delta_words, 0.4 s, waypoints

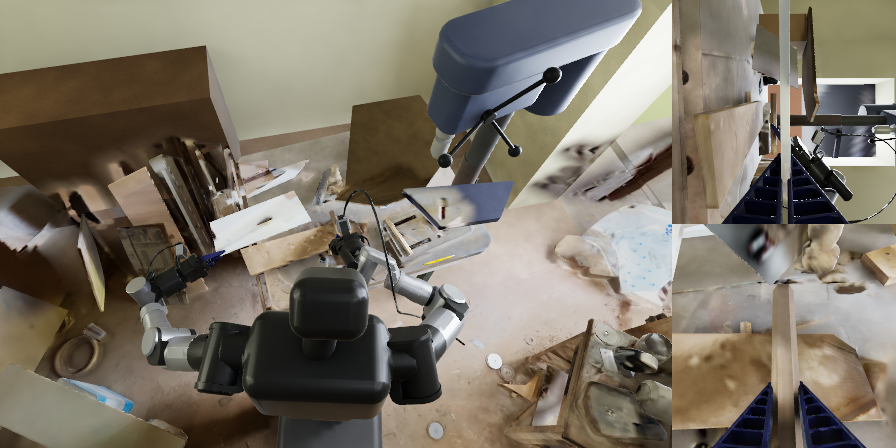R 16 1239 617, -27 60 75, 94 0 34, 21. L -398 1202 529, 80 0 60, 0 -100 1, 6. Camera 1315, 0 88 47, 100 0 0

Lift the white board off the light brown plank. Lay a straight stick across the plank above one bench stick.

R left 45 down 4 away 5 cw 1 close 21 L right 0 close 6
